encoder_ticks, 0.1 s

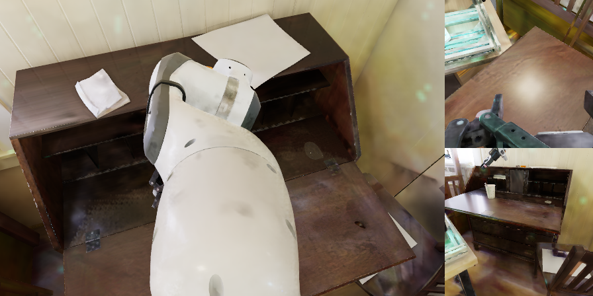R joints 32 14 -22 -105 29 76 23, 399 210 238, -69 29 -67, 33 94 7, 88. Camera 197 69 837, 55 9 -83, 15 -99 0
2410,2207,1801,852,2378,2918,2314,88

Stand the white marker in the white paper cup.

done
